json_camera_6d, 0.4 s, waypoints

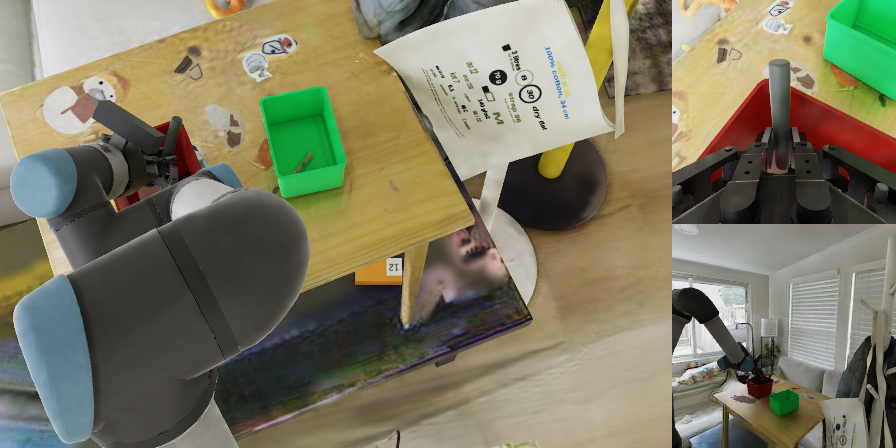R -252 -93 1290, 29 -17 94, 83 53 -17, 15. Camera 1744, 0 -42 -91
{"arm": {"position": [-0.252, -0.093, 1.290], "rotation": [0.468, -0.835, -0.291, 0.835, 0.525, -0.165], "gripper": 0.015}}

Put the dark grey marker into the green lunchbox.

{"arm": {"position": [-0.245, -0.112, 1.211], "rotation": [0.469, -0.833, -0.293, 0.835, 0.527, -0.160], "gripper": 0.000}}
